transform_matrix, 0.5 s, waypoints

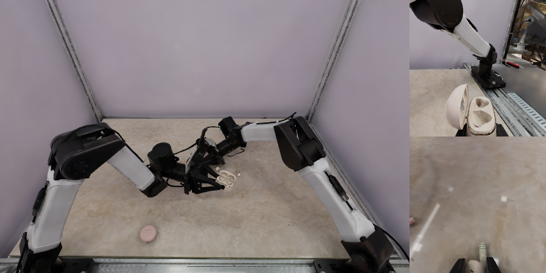R 411 14 13, -21 84 -50, 97 25 1, 18. L 196 -45 150, -37 -93 6, -91 38 17, 23. Camera -179 -11 642, 77 1 -64, 1 -100 -1
right matrix: -0.133 0.968 -0.215 0.411 0.481 0.252 0.839 0.014 0.866 0.009 -0.499 0.013; gripper: 0.018
left matrix: 0.179 -0.911 -0.372 0.196 -0.009 0.377 -0.926 -0.045 0.984 0.169 0.060 0.150; gripper: 0.023

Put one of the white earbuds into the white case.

right matrix: -0.136 0.968 -0.212 0.412 0.484 0.251 0.838 0.013 0.865 0.011 -0.502 0.037; gripper: 0.014
left matrix: 0.179 -0.911 -0.371 0.197 -0.009 0.376 -0.927 -0.045 0.984 0.169 0.060 0.150; gripper: 0.017
